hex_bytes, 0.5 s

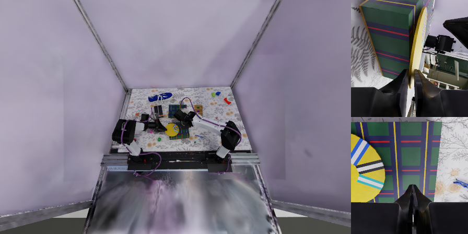R 55 853 402, -4 90 42, 99 -1 12, 0. L -102 890 398, 95 30 10, 29 -96 5, 7. Camera 958, -2 86 50, 100 2 0

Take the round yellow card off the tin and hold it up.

7F98038037FA7F97F9FF27FF8B97C180980480CFFF
